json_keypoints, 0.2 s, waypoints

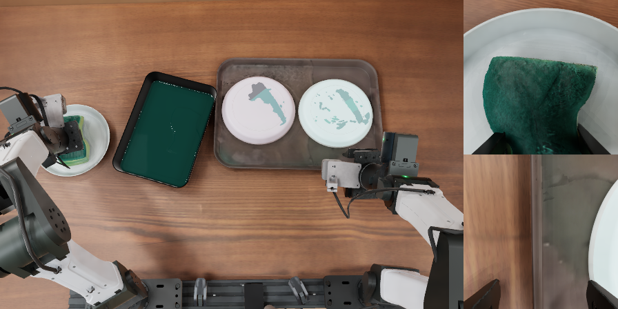R 273 -228 29, 43 26 -86, 90 -5 44, 60. L 364 427 33, 41 8 -91, 20 -98 0, 43. Camera 32 28 920, 30 1 -95, -2 -100 -2
{"right": {"points": [221.3, -258.7, 132.2, 237.3, -225.7, 11.2, 309.1, -229.6, 46.0]}, "left": {"points": [315.0, 417.5, 142.5, 370.4, 396.7, 33.5, 357.8, 458.2, 33.5]}}

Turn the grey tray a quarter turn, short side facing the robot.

{"right": {"points": [219.8, -254.4, 132.2, 233.7, -218.1, 11.8, 306.2, -221.1, 46.0]}, "left": {"points": [314.9, 417.5, 142.5, 366.1, 417.4, 33.5, 362.0, 437.5, 33.5]}}
